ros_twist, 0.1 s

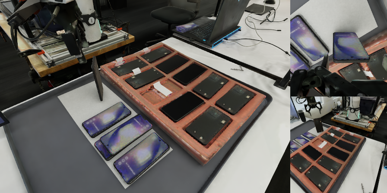R 397 -252 190, 6 14 -99, -78 63 4, 88. Camera 858 -480 466, -47 54 -69, 74 67 2

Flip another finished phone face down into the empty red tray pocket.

twist: {linear: {x: 0.054, y: 0.065, z: -0.004}, angular: {x: -0.55, y: 0.45, z: -0.01}}
gripper: {position: 0.088}
